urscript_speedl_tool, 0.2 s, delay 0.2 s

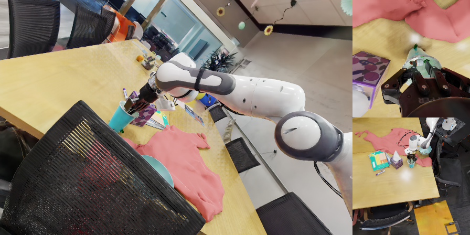R 40 362 781, -12 99 6, -50 -1 -87, 31. Camera 453, 25 28 93, 75 -66 0

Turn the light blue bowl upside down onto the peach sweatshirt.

speedl(in_tool([-0.010, 0.000, -0.173, -0.01, -0.03, -0.02]), a=5)
rq_move(154)
